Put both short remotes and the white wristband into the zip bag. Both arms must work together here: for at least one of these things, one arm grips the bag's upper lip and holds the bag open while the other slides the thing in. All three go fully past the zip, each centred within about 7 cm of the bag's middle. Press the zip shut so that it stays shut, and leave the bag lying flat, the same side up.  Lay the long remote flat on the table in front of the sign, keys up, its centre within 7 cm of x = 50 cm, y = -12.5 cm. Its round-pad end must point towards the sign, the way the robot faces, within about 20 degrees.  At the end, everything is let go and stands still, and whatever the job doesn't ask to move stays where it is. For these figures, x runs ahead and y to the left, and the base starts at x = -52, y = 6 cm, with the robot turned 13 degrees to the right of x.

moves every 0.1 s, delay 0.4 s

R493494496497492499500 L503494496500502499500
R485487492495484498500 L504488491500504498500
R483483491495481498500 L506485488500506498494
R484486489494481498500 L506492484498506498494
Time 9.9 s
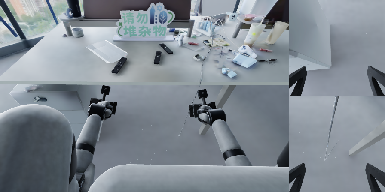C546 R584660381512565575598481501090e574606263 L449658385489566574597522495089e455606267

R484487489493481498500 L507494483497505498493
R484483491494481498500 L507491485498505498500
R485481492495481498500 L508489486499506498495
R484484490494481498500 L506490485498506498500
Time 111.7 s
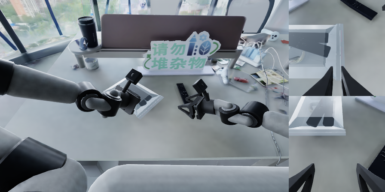C545 R546616358434550557565500576062e621556263 L499605351549564559577501436012e422522284

done
